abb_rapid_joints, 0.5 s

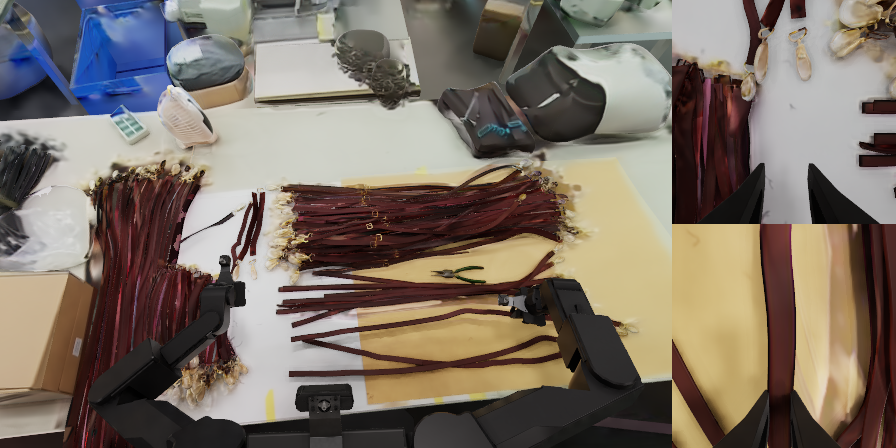R joints -68 70 92 -60 -1 65 -17, 361 -546 61, 4 22 -97, 99 -15 1, 13. L joints 38 -49 -52 114 51 51 -75, 434 274 136, 43 0 -90, 0 -100 0, 27. Camera 20 -29 1245, 49 0 -87, -3 -100 -2
T_ROB_R: MoveAbsJ [-67.7,69.6,92.5,-60.2,-1.4,65.4,-16.8], vmax, fine, tool0;
T_ROB_R: g_MoveTo 13.2;
T_ROB_L: MoveAbsJ [37.8,-49.4,-52.3,113.9,50.6,50.9,-75.1], vmax, fine, tool0;
T_ROB_L: g_MoveTo 27.4;

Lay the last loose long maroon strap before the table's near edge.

T_ROB_R: MoveAbsJ [-64.6,79.4,92.5,-72.5,-8.9,63.6,-9.9], vmax, fine, tool0;
T_ROB_R: g_MoveTo 0.0;
T_ROB_L: g_MoveTo 28.4;
